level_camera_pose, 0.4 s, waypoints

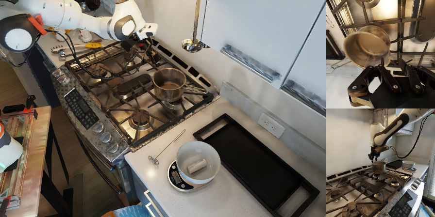R -30 741 978, 38 92 -1, -47 20 86, 45. Camera 940, 1 74 67, 100 -1 0
R493685495538592499453520586045

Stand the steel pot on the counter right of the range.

R502702497540592499454521586045
